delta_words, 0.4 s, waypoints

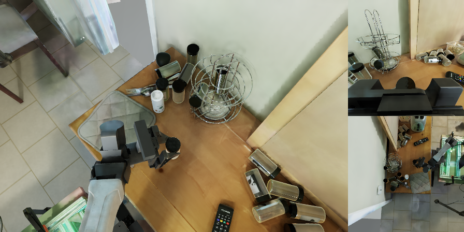R -8 660 198, 91 25 32, 33 2 -94, 40. Camera 732, -1 91 41, 100 1 0

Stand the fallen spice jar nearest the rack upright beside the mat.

R down 21 near 1 tipnear 1 cw 1 tipright 1 close 40
